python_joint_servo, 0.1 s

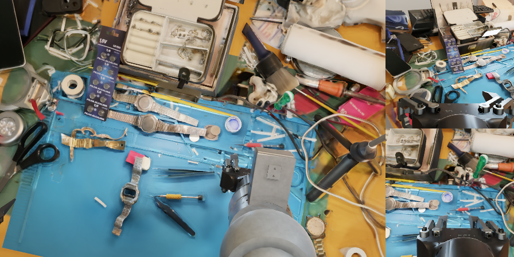R joints -17 58 -28 114 119 -39 87, 481 -54 96, 47 10 -88, 19 -98 0, 41. L joints 108 -79 -73 -135 -14 34 45, 306 324 124, 79 -24 -57, -29 -96 0, 103. Camera 355 0 770, 21 7 -98, 34 -94 0
right.servo_j([-0.299, 1.009, -0.486, 1.991, 2.072, -0.682, 1.524])
right.gripper.move(0.041)
left.servo_j([1.887, -1.384, -1.268, -2.362, -0.240, 0.597, 0.785])
left.gripper.move(0.103)

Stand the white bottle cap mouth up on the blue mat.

right.servo_j([-0.205, 1.073, -0.559, 1.870, 2.126, -0.656, 1.513])
right.gripper.move(0.040)
